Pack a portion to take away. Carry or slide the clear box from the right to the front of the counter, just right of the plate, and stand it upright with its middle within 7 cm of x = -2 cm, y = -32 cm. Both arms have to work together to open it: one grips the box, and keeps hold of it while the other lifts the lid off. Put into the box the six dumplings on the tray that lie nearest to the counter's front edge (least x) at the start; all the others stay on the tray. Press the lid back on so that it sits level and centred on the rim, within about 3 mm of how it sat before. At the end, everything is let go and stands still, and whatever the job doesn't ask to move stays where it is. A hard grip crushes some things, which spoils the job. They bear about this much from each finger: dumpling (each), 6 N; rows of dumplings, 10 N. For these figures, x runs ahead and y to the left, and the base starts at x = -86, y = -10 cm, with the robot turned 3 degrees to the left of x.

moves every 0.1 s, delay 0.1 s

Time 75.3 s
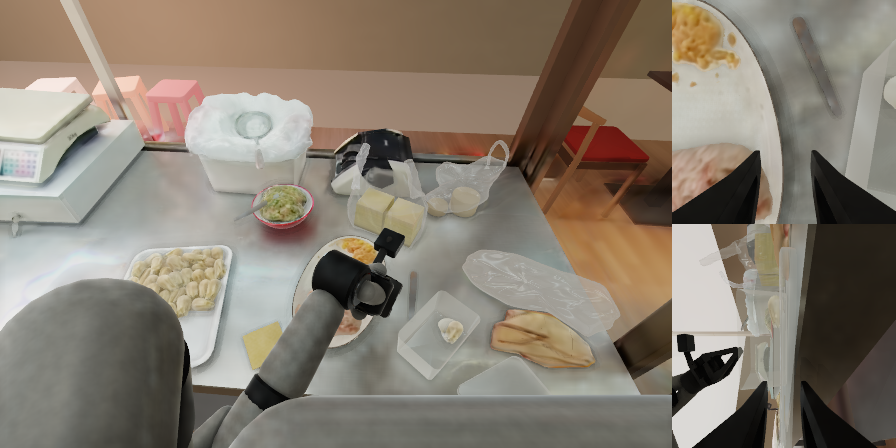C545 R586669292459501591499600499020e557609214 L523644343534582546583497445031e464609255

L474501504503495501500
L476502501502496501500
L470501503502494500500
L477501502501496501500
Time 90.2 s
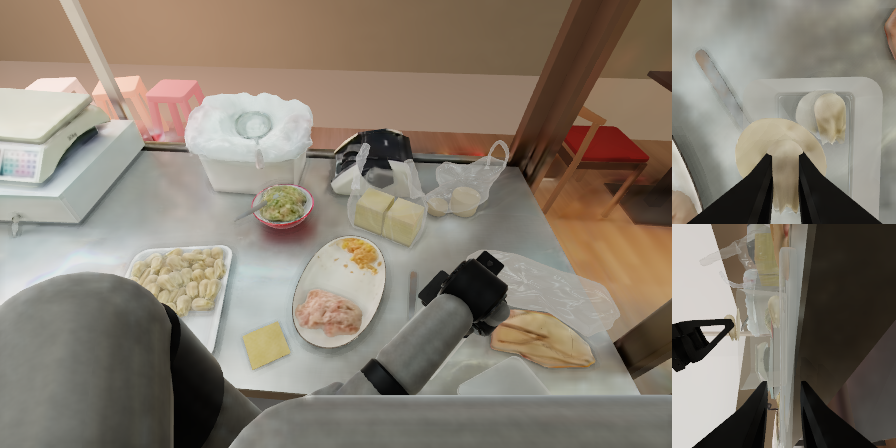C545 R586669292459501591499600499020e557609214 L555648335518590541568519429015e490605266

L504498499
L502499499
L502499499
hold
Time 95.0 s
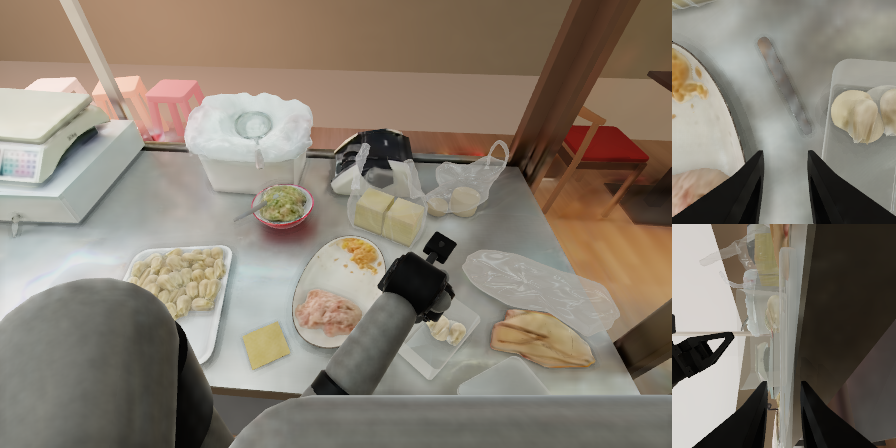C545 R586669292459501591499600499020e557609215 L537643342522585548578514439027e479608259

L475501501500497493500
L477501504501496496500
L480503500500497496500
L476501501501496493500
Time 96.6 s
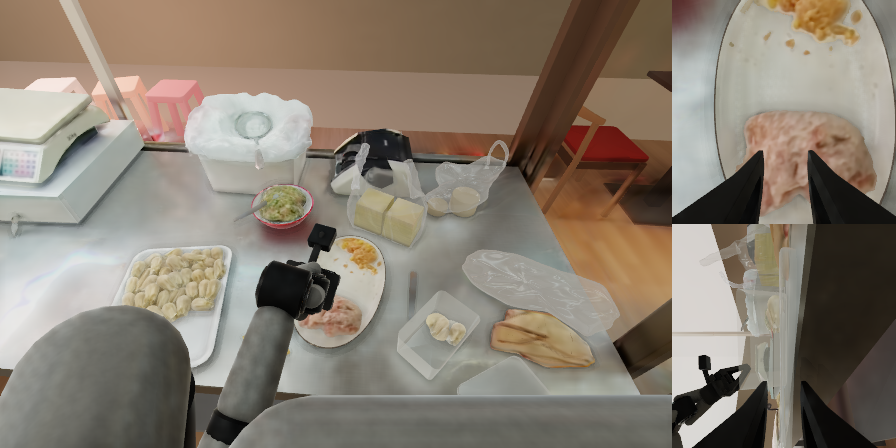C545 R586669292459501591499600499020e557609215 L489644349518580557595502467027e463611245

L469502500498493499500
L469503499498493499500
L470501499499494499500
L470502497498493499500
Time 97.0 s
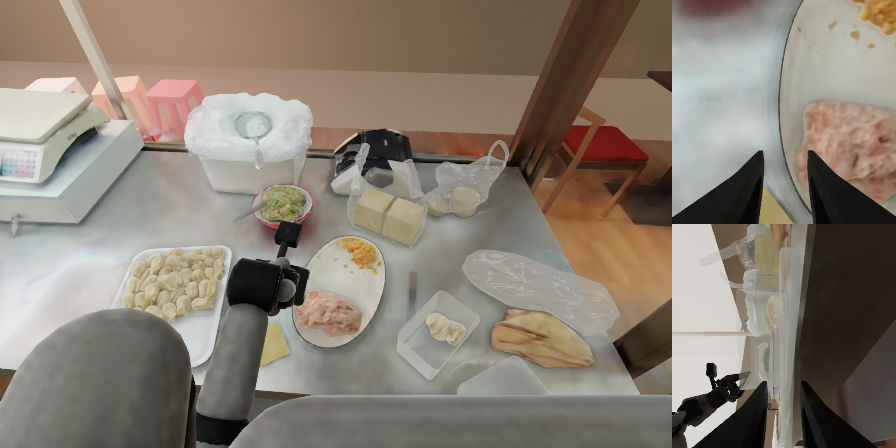C545 R586669292459501591499600499020e557609215 L474644350510581558598503479027e462611244

L470502496498493499500
L471502496498493498500e494499498
L471502495498493498500e493498498
L467503494497492500500
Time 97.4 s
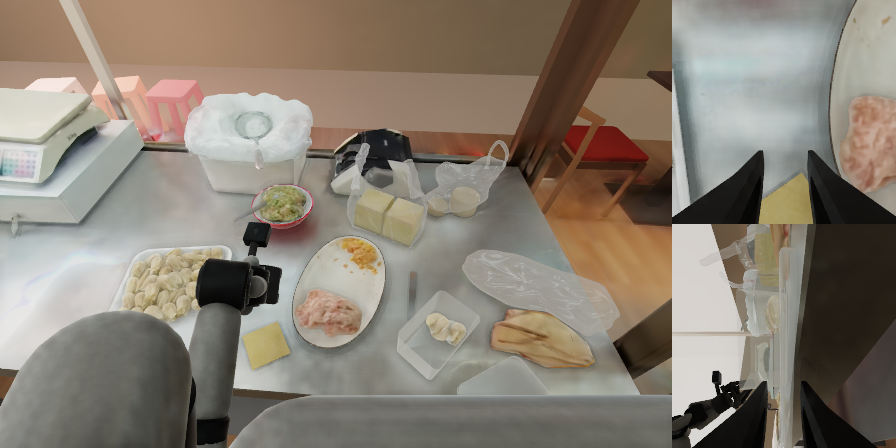C545 R586669292459501591499600499020e557609215 L463644349507582557599500488027e461611243

L466504492497492500500
L469504492497492499500
L471504491497493498500
L471505489497493498500
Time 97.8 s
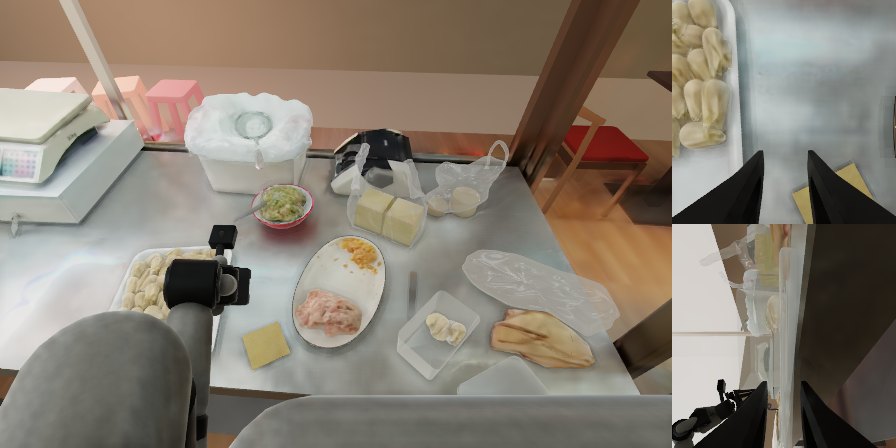C545 R586669292459501591499600499020e557609215 L446645346498584554600501502027e459611243

L471504489498493498500
L472505488497492498500
L472506488497492498500
L471505490498493498500
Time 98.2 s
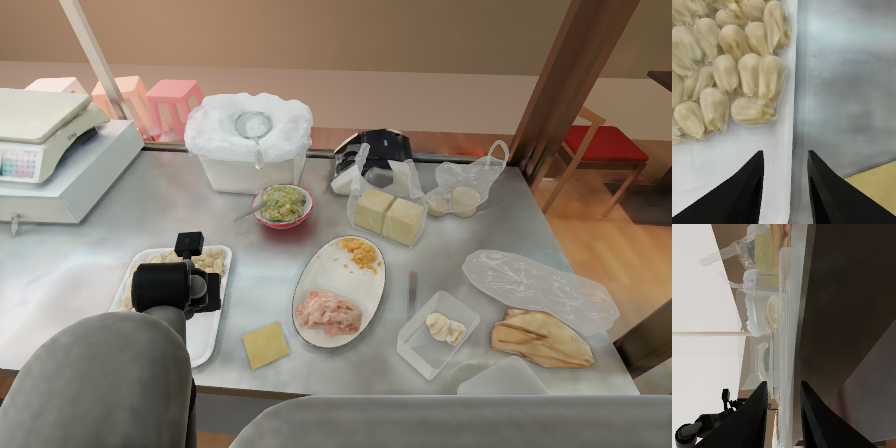C545 R586669292459501591499600499020e557609215 L433646342492586551599501513027e458611243

L470504490498493498500e491497501
L471504490497493498500
L467502491497492500500
L467501491498492500500
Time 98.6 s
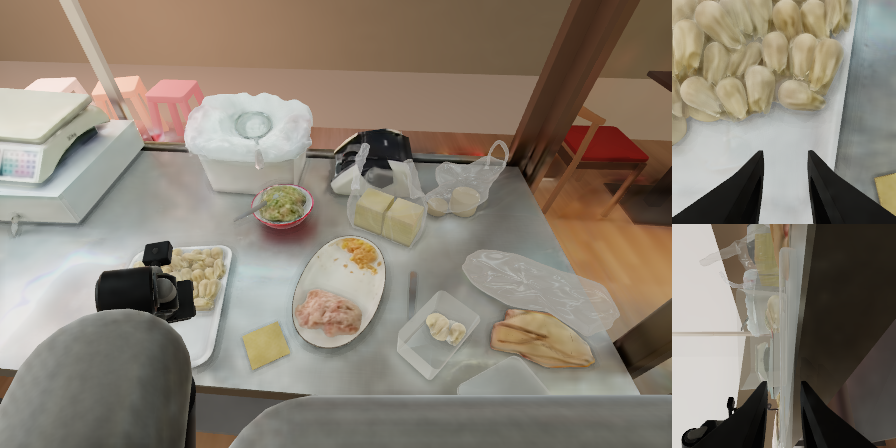C545 R586669292459501591499600499020e557609215 L421648337489588547597499524027e456610243

L468502491498492499500
L469503491498493499500
L469502492498493499500
L469501492498493499500
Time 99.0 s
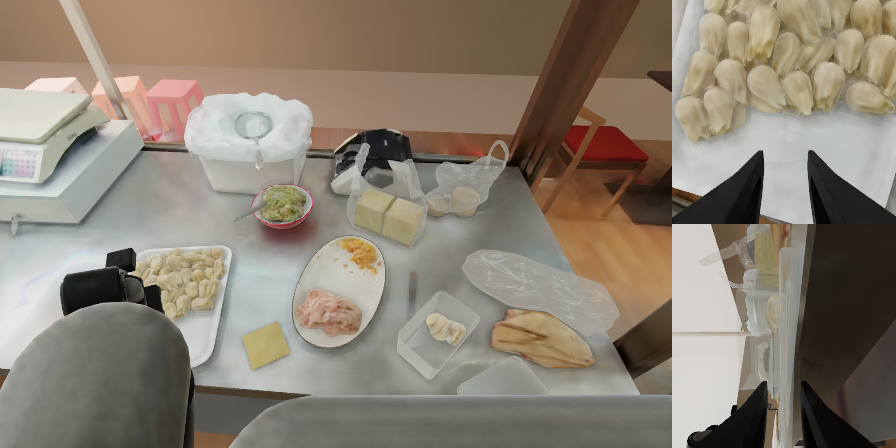C545 R586669292459501591499600499020e557609215 L405649332483589542593501537027e453609246

L469506494498492499500
L472509497498492499500
L484507500499496499500
L489508505e493496505
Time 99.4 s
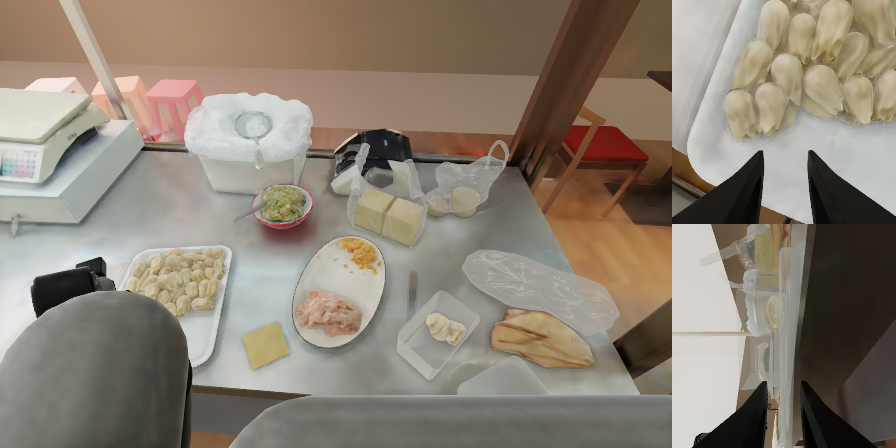C545 R586669292459501591499600499020e557609215 L396652330481591537589500546027e451607250

L491513507
L491515505
L495507505
L499505506
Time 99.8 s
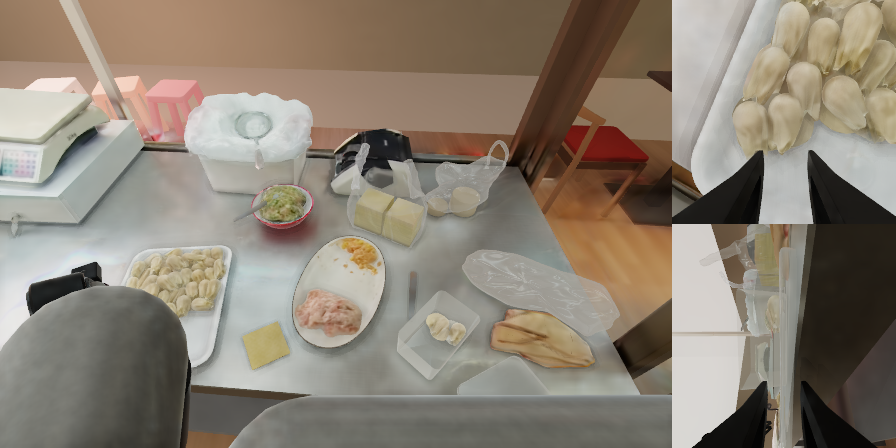C545 R586669292459501591499600499020e557609215 L392657331481591537588499547027e450606252

L499506506
L499508505
L499508504
L499507505
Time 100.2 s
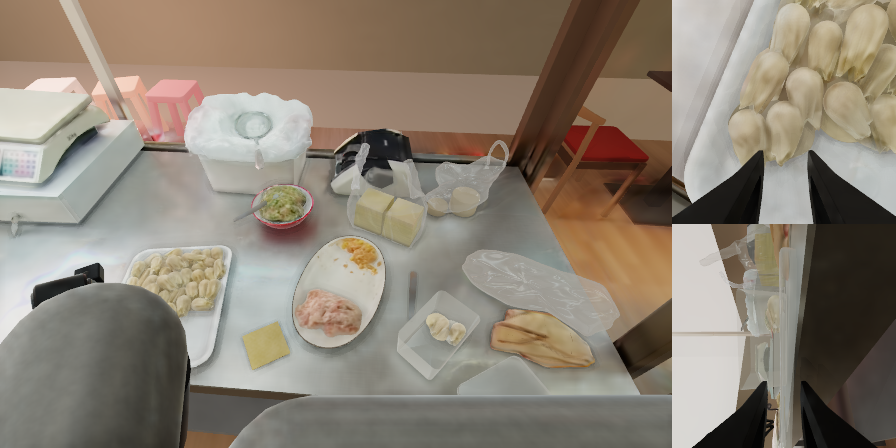C545 R586669292459501591499600499020e557609215 L391659332481591537588499547027e449606253

L499507505
L499507505
L500504504
L500501503
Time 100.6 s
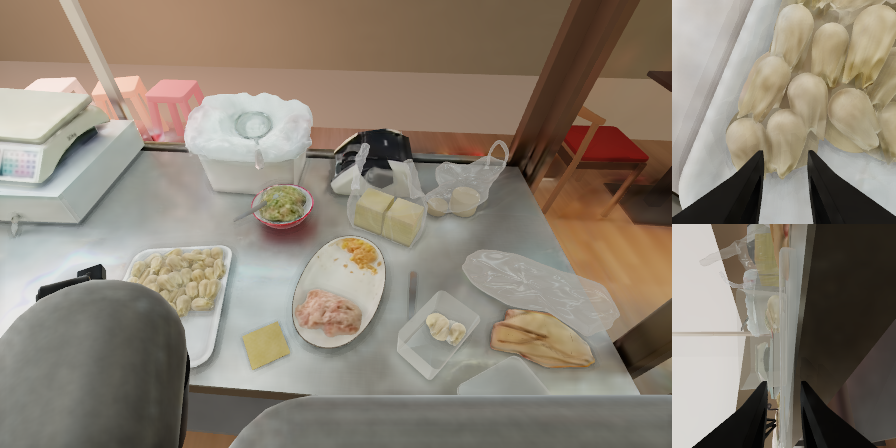C545 R586669292459501591499600499020e557609215 L390662333481591537588499547027e449605254

L500500502
hold
hold
hold
hold
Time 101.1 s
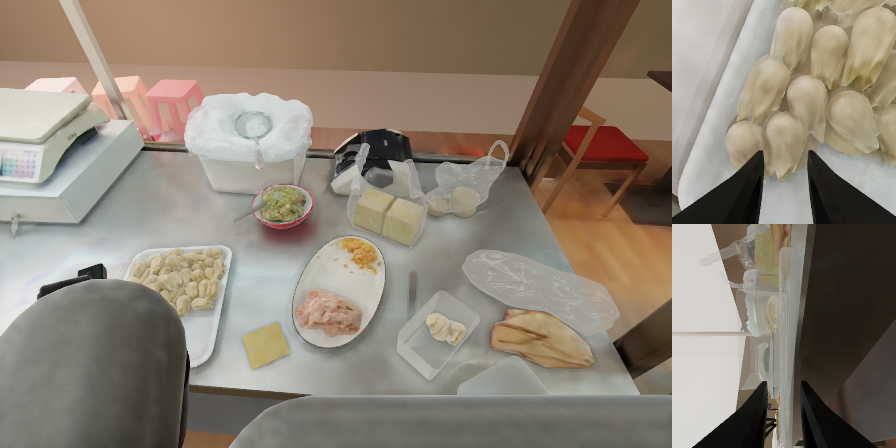C545 R586669292459501591499600499020e557609215 L390661334481591537589500546027e449605254

hold
hold
L501504500500501500500
L502508501500503500500
L501511503
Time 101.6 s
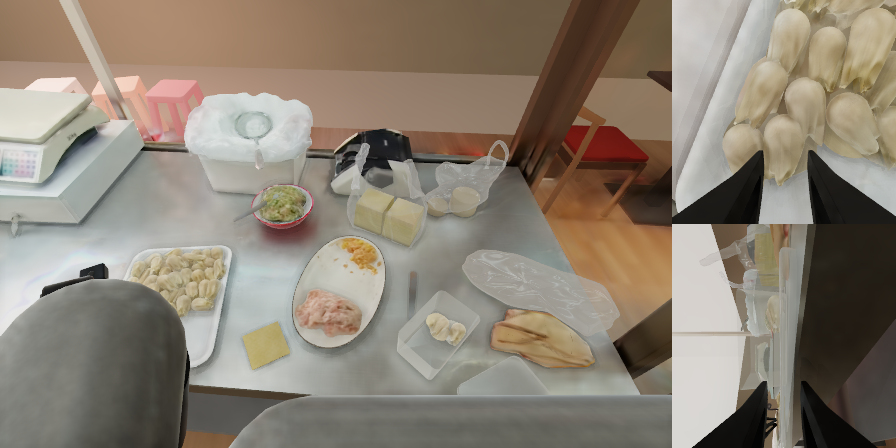C545 R586669292459501591499600499020e557609215 L390662335480590538589500545027e449605254

L498511504
L498509503
L499504506
L499501505
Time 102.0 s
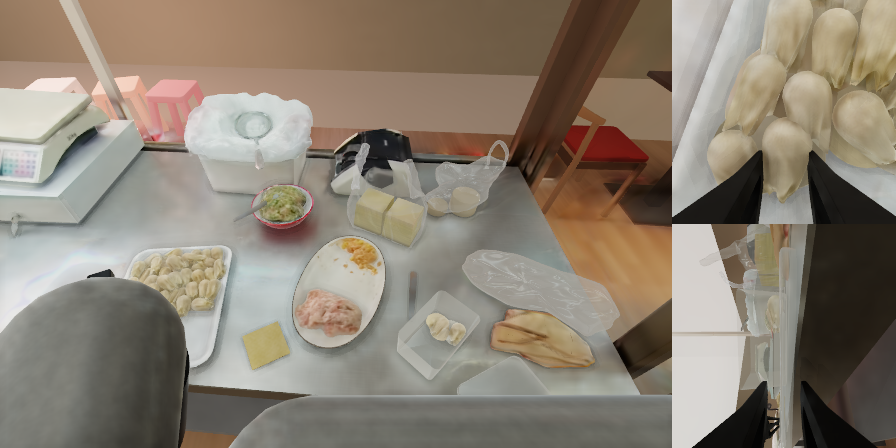C545 R586669292459501591499600499020e557609215 L390668335481591537590501544027e449605255

L500500503
L501499501
L501498501
L501498501500500500491
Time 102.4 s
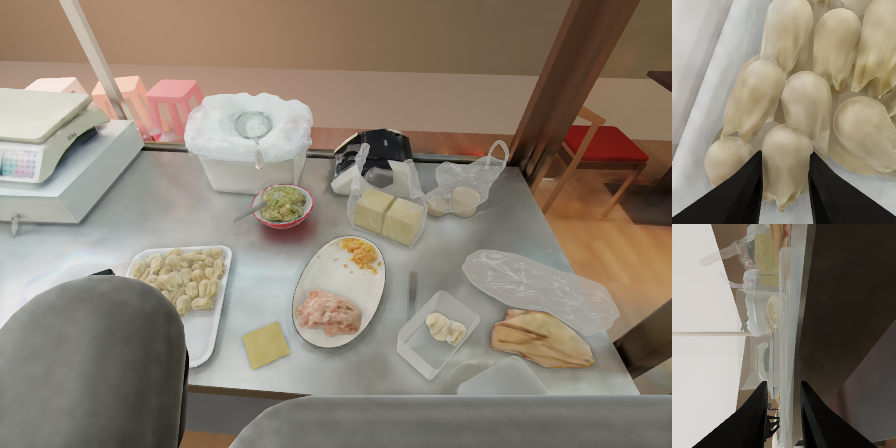C545 R586669292459501591499600499020e557609215 L390668335481591537590501544027e449605256

L501499501500500500491
L501499501500500500495
hold
hold
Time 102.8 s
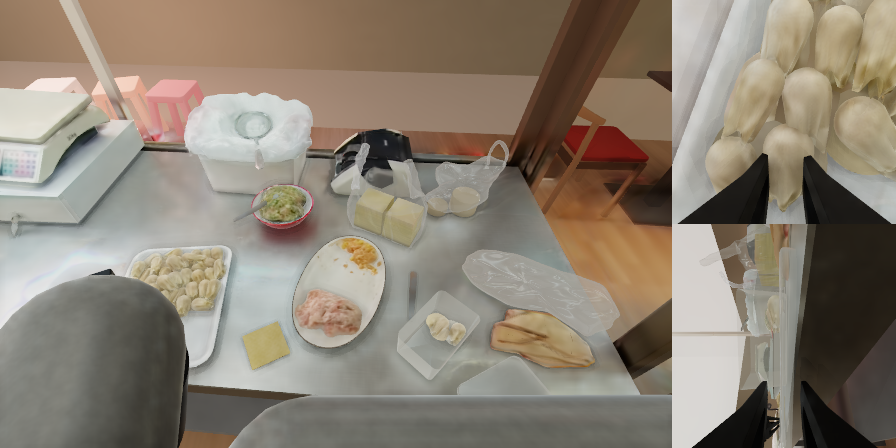C545 R586669292459501591499600499020e557609215 L390668335481591537590501544019e449605256

hold
L500489501
L500481500
L499477499
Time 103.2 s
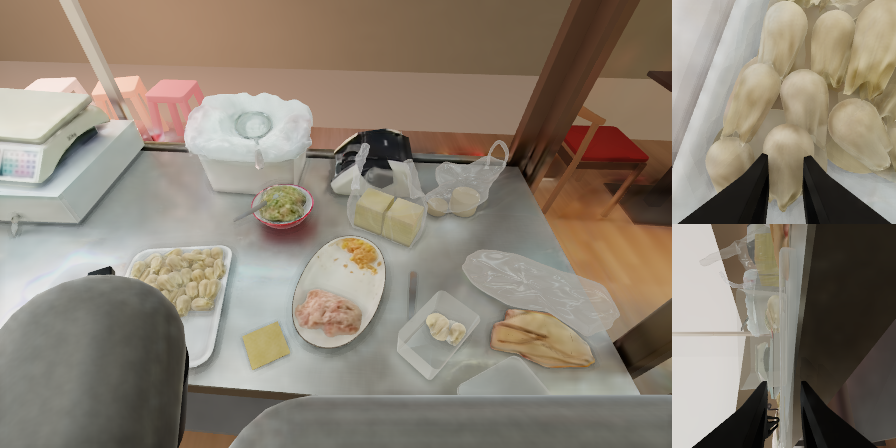C545 R586669292459501591499600499020e557609215 L390665336481591538590501544019e449605256

L499479498
L498487497
L499496498
L500500497
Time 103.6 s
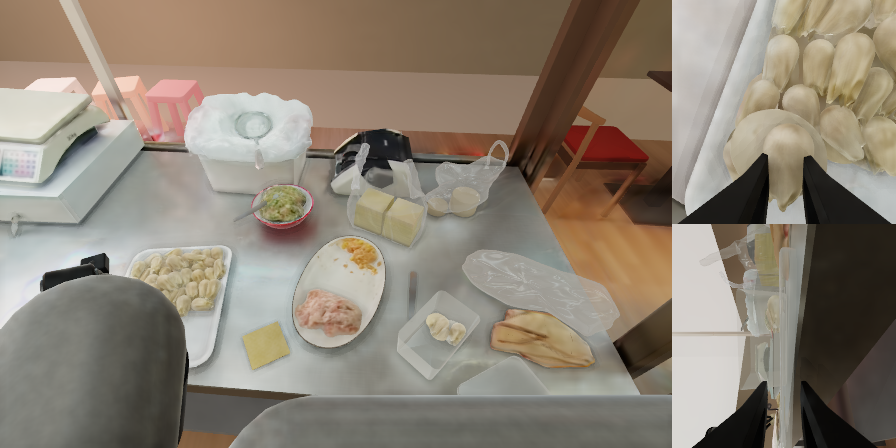C545 R586669292459501591499600499020e557609215 L390658337480590538590502543019e448604256

L500501497
L499501497
L499501497
L499500498
hold
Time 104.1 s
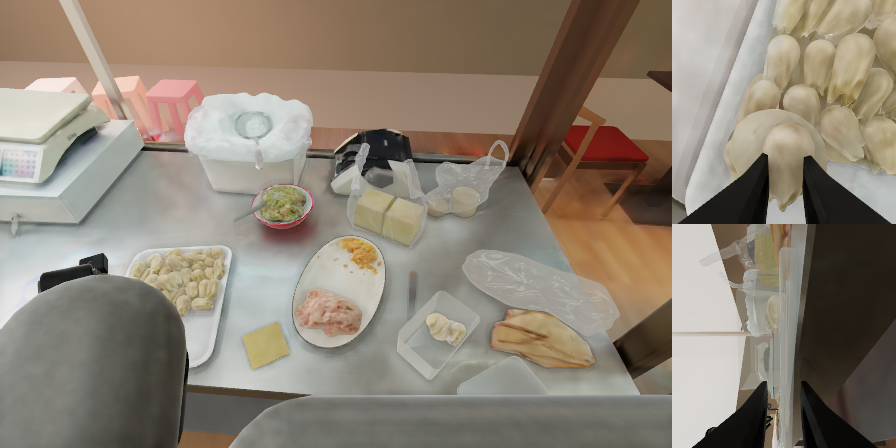C545 R586669292459501591499600499020e557609215 L390658337480590538590501544019e447604256

hold
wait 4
L512492502
L524484504
L533482508501503500500
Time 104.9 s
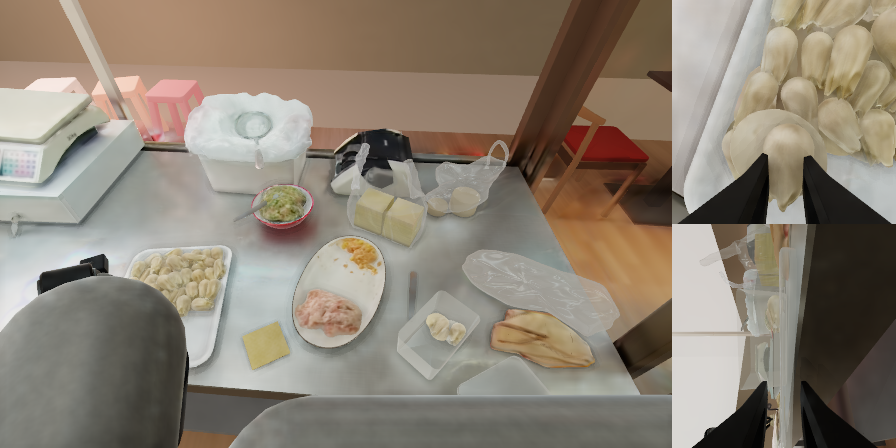C545 R586669292459501591499600499020e557609215 L392656336481591537590501544019e448605255

L534486507502505501500
L538494506502507500500
L538499505502508500500
L538499505502509501500
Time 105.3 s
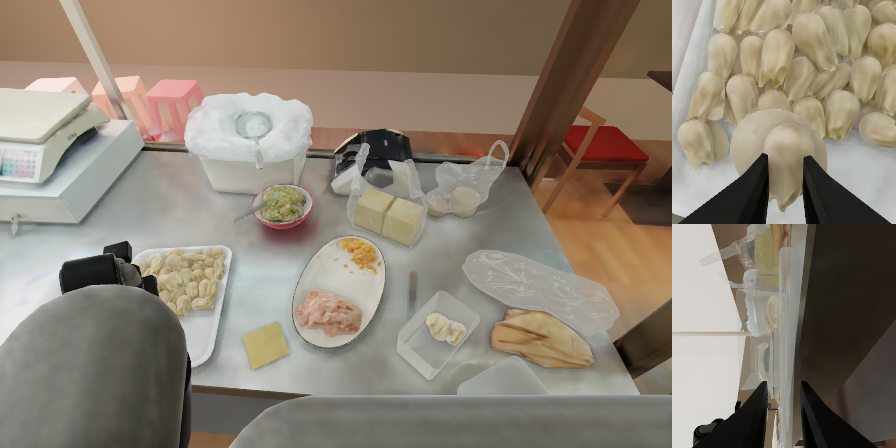C545 R586669292459501591499600499020e557609215 L406651339484590542593500537019e452607252

L537498505502509501500
L537498507503509501500
L536497507503509501500
L537497507503509501500
